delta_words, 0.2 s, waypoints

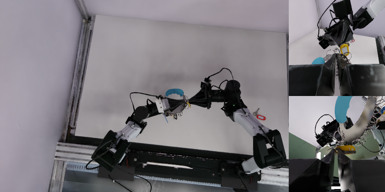R 211 1147 254, -99 9 5, 5 83 -55, 3. L 163 1151 249, 94 -20 28, 29 -1 -96, 2. Camera 1369, 0 97 23, 100 0 0

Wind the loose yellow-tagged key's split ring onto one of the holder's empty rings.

R right 1 up 8 tipaway 0 close 3 L left 1 down 2 away 1 ccw 1 close 2
